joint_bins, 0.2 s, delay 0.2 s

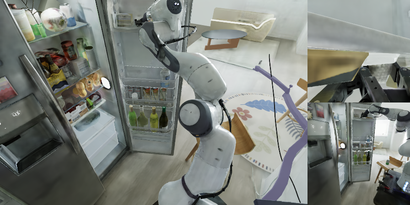R joints -68 37 73 -56 -36 138 -5, 757 -345 1482, 89 -16 -42, 17 99 0, 36. Camera -66 218 1762, 59 -46 -66, -62 -78 -1

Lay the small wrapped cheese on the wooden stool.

128 129 129 128 127 128 128 0
